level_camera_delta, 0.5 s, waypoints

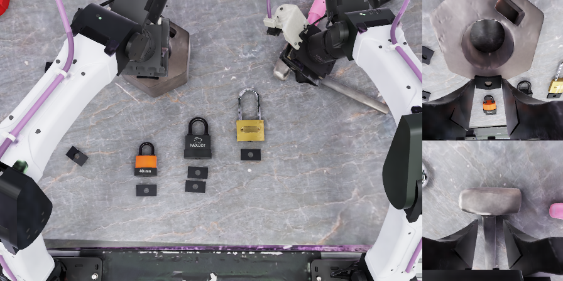R 195 833 284, -40 91 12, 45 8 89, 42. L -120 748 257, 2 95 30, 100 -1 -6, 42. Camera 851, 0 99 15, 100 0 0

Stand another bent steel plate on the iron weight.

R500500500500500500499 L502506501503499501489
